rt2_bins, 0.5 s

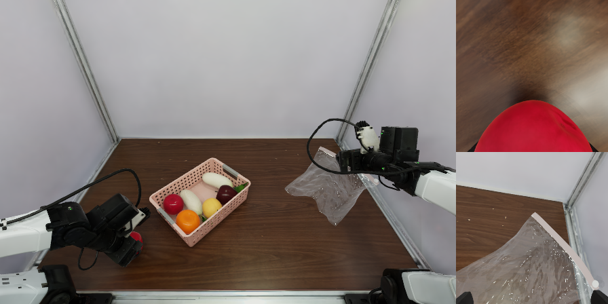R 362 -401 207, 87 -2 -49, 6 -99 15, 95. L 150 292 37, 34 -6 -94, -53 -84 -13, 70. Camera -173 1 651, 78 0 -63, 0 -100 0

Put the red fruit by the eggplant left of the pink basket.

0 128 128 128 128 128 128 0 128 128 128 128 128 128 78
